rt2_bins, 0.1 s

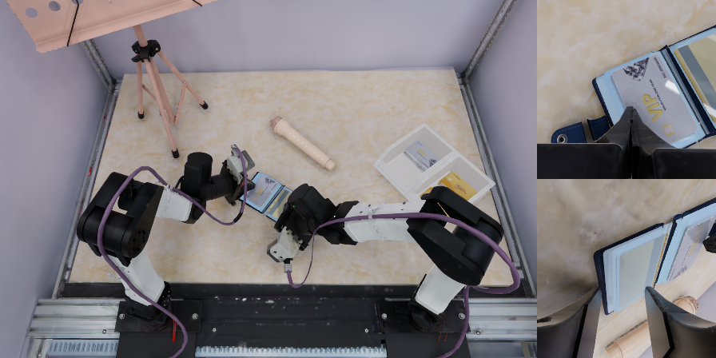R 259 -13 25, 32 50 -81, 42 69 59, 43. L 341 98 33, 48 -77 -43, -85 -53 0, 0. Camera -158 15 962, 48 3 -87, 1 -100 -3

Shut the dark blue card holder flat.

0 127 127 127 127 129 127 138 128 128 128 128 128 128 255
